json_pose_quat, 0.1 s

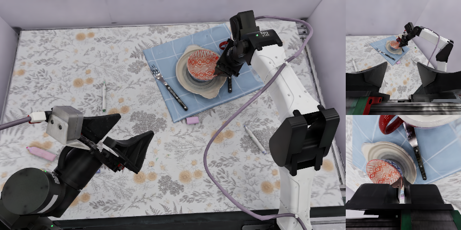R 527 -176 57, 36 12 -93, -47 -83 -29, 5. L 273 80 309, 81 -58 -10, -51 -76 40, 93. Camera 146 1 746, 32 -2 -95, -4 -100 0
{"right": {"position": [0.527, -0.176, 0.057], "rotation": [0.110, -0.944, 0.267, -0.159], "gripper": 0.005}, "left": {"position": [0.273, 0.080, 0.309], "rotation": [0.334, 0.737, -0.080, 0.582], "gripper": 0.093}}

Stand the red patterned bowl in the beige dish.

{"right": {"position": [0.528, -0.176, 0.057], "rotation": [0.110, -0.944, 0.268, -0.158], "gripper": 0.000}, "left": {"gripper": 0.089}}
